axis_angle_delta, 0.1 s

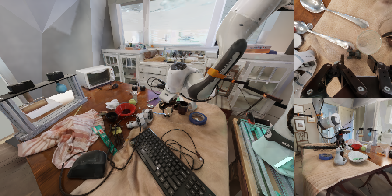R 533 1 63, 16 -20 -97, -85 -52 -3, 56. Camera 360 544 498, 46 -73 -51, -85 -52 -2

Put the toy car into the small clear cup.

position: -0.1 0.0 -1.9; rotation: 0.17 -0.55 -0.82 0.5; gripper: 5.5
